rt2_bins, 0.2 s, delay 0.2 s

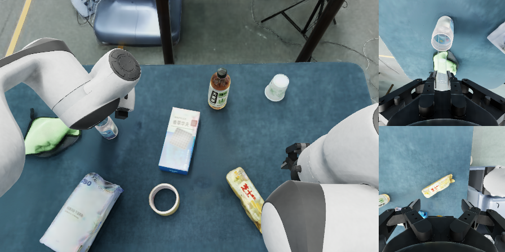R 332 -250 316, -1 2 -100, -100 2 1, 85. L 575 265 191, 9 58 -81, -99 -1 -12, 20. Camera 242 -46 883, 38 0 -92, -1 -100 -1

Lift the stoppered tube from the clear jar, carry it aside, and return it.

0 128 128 128 128 128 128 0 123 130 158 128 128 128 255
